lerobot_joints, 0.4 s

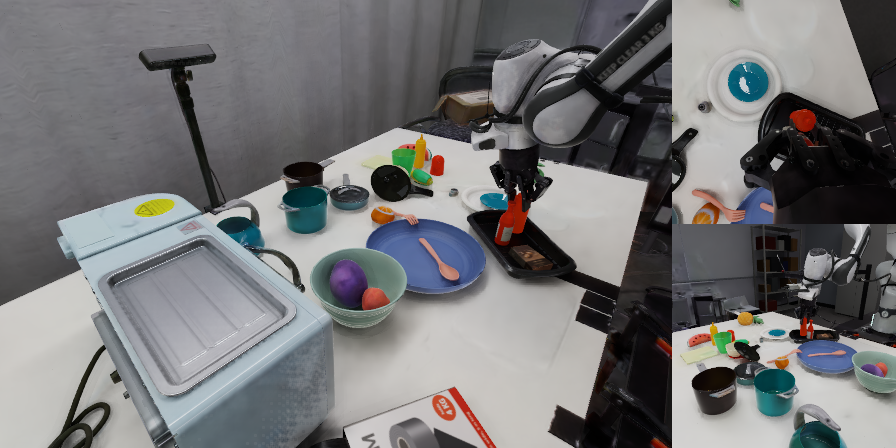R joints -22 14 2 -129 -29 138 -68, 474 -231 91, -15 -30 -94, -94 33 4, 32. Camera 311 572 492, 57 -62 -54, -75 -66 -2
{"j1.pos": -22.0, "j2.pos": 14.3, "j3.pos": 2.2, "j4.pos": -128.9, "j5.pos": -29.1, "j6.pos": 137.6, "j7.pos": -67.8, "grip.pos": 36}

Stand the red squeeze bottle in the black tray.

{"j1.pos": -21.0, "j2.pos": 15.8, "j3.pos": 0.9, "j4.pos": -128.4, "j5.pos": -31.3, "j6.pos": 140.1, "j7.pos": -65.0, "grip.pos": 6}
